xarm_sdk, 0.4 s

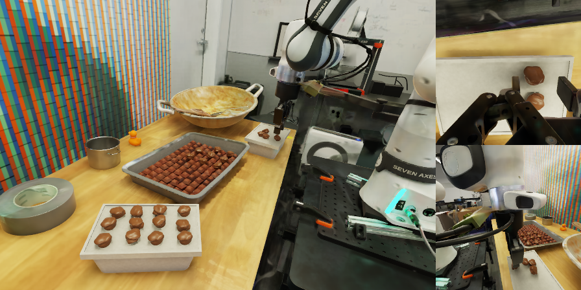R 343 -160 107, -1 1 -100, 4 100 1, 43. Camera 213 680 414, 35 -83 -43, -90 -43 9
arm.set_servo_cartesian([342.6, -159.8, 106.7, 179.7, -0.3, 177.9])
arm.set_gripper_position(441)

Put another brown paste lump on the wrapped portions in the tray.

arm.set_servo_cartesian([344.6, -160.6, 75.6, 180.3, 0.5, 177.8])
arm.set_gripper_position(443)
